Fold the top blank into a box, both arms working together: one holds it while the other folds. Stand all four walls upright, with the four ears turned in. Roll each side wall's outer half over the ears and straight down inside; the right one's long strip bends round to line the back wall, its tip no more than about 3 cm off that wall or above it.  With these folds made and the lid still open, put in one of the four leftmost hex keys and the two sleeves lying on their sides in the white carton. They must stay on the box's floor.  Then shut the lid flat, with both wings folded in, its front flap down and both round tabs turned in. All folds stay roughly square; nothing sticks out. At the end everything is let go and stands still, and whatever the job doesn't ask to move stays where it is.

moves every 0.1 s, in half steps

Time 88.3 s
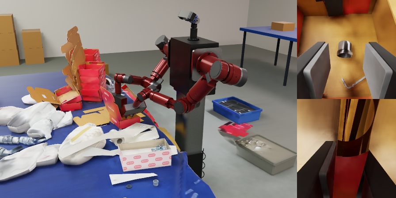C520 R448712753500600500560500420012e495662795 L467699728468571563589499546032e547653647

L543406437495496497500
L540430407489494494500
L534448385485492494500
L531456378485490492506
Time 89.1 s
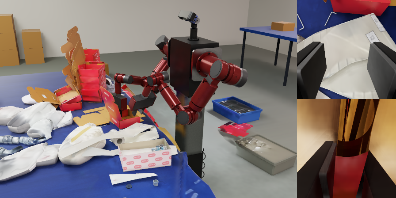C520 R448712753500600500560500420012e495662795 L483678679471587541581500558042e549659625

L519498365480486489500
L519502365480488489500
L517500364480488489500
L519500363480488489507
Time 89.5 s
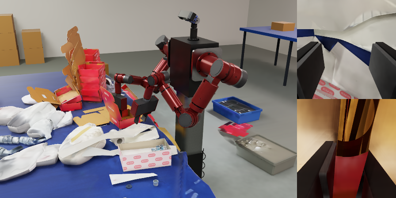C520 R448712753500600500560500420012e495662795 L488678650477594525576502565046e550656612

L519500363480488489507e508478422
L519502363480486489505e511476419
L518500359478486489500
L511520369480488489500
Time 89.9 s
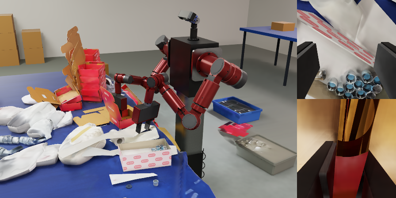C520 R448712753500600500560500420012e495662795 L492679621483598508570506571054e552652597

L504540372480488489500
L502546396482488491500
L497546419487490492500
L499526458493496495500
